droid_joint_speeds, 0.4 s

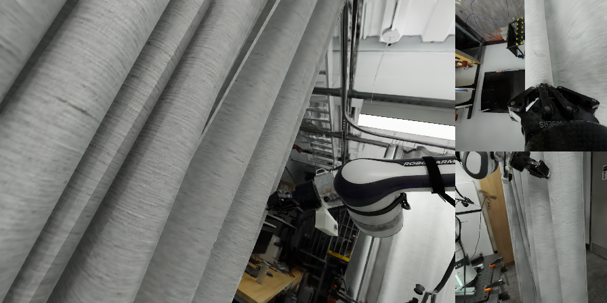R joints 10 -37 -28 -148 3 168 -24, 525 -163 501, 82 -1 -57, 1 100 -1, 4. Camera 200 439 474, 66 -72 20, -73 -55 41

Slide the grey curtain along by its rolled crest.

[-0.02, -0.04, 0.01, -0.03, -0.03, -0.02, 0.02, 0.35]
